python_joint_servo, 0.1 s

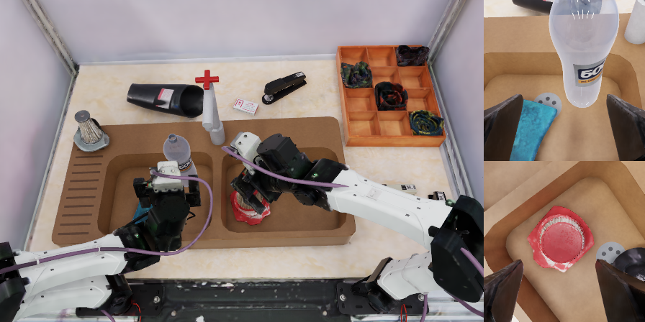R joints 50 78 54 -20 -3 -4, 230 -22 138, 41 58 -71, 82 -57 0, 76. L joints -57 59 17 20 -62 -15, 255 180 136, 98 11 -18, 10 -99 -8, 86. Camera -167 -31 964, 49 4 -87, 0 -100 -5
right.servo_j([0.877, 1.367, 0.940, -0.352, -0.046, -0.075])
right.gripper.move(0.076)
left.servo_j([-0.990, 1.028, 0.289, 0.348, -1.078, -0.259])
left.gripper.move(0.086)

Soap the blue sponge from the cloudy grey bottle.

right.gripper.move(0.077)
left.servo_j([-1.010, 1.199, 0.275, 0.601, -1.180, -0.281])
